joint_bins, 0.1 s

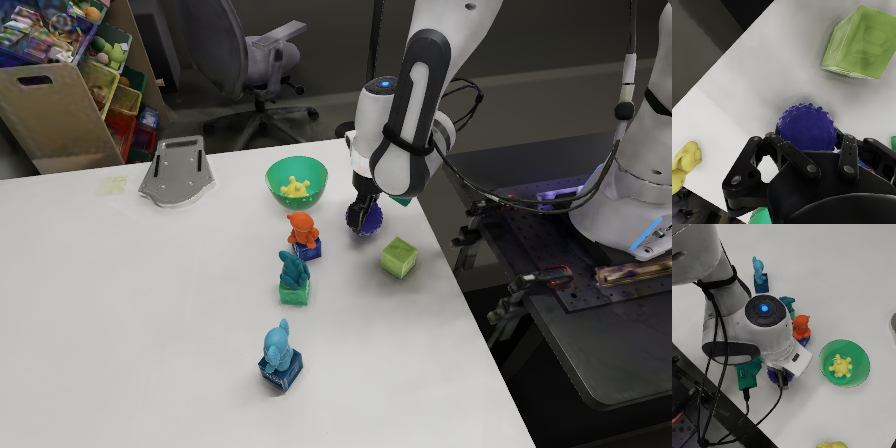R joints -18 41 -3 -137 24 180 -5, 415 -211 41, 4 -5 -100, 63 77 -1, 75. Camera 611 400 726, -14 -66 -74, -98 21 0

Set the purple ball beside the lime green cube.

128 128 128 128 128 128 128 105
